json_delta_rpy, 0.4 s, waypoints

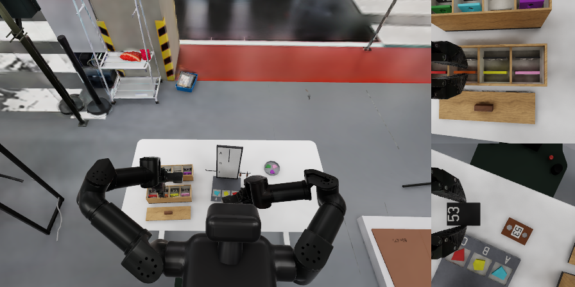R 330 -71 52, 1 15 -99, 92 38 6, 43. L 390 342 80, 1 1 -100, -100 -8 -1, 11. Camera -123 37 1324, 57 2 -82, 4 -100 0

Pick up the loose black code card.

{"right": {"position": {"x": 18.7, "y": 38.8, "z": 39.1}, "rotation": {"roll": 12.0, "pitch": -5.1, "yaw": -1.3}, "grip": 0.00}, "left": {"position": {"x": -2.0, "y": -4.8, "z": 15.9}, "rotation": {"roll": -0.2, "pitch": 0.5, "yaw": 0.0}, "grip": 0.10}}
